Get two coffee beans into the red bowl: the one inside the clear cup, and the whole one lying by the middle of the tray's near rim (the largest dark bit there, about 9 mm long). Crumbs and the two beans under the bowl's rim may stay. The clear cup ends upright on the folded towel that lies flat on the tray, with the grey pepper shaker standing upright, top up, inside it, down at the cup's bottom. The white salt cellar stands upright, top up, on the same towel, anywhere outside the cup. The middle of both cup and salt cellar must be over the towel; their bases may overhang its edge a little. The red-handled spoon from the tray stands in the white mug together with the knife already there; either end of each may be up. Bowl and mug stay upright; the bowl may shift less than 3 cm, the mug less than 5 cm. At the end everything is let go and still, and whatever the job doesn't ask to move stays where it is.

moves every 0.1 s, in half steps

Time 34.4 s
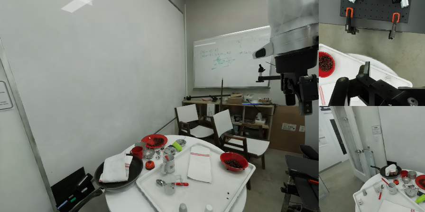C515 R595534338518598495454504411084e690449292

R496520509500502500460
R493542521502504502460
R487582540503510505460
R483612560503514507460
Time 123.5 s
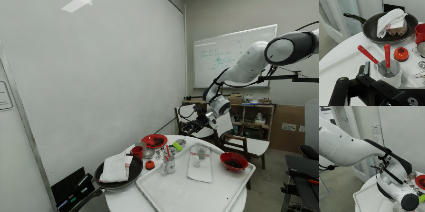C515 R532598442413546479485515598084e619486374

hold
hold
hold
hold
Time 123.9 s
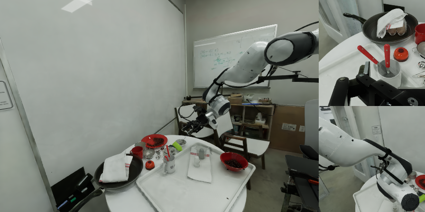C515 R532598442413546479485515598084e619486374

hold
hold
hold
hold
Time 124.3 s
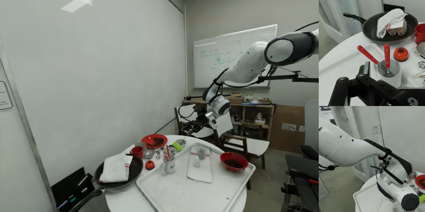C515 R532598442413546479485515598084e619486374

hold
hold
hold
hold
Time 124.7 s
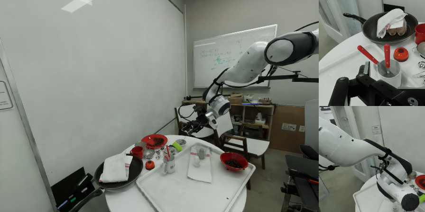C515 R532598442413546479485515598084e619486374

done
